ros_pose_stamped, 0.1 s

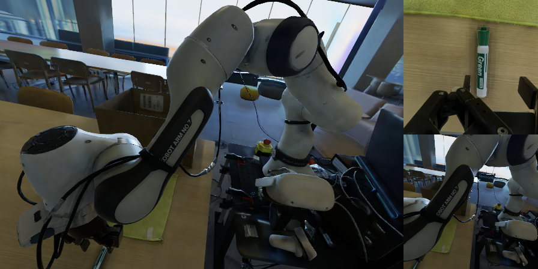R 566 390 82, -3 -2 -100, -99 -10 3, 62. Camera 342 579 585, 4 -86 -50, -98 -13 14
pose: {position: {x: 0.5659, y: 0.3904, z: 0.0817}, orientation: {x: 0.741, y: -0.671, z: -0.003, w: 0.017}}
gripper: {position: 0.0625}

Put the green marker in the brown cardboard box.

pose: {position: {x: 0.5733, y: 0.3852, z: 0.0386}, orientation: {x: 0.751, y: -0.661, z: 0.000, w: 0.002}}
gripper: {position: 0.0538}
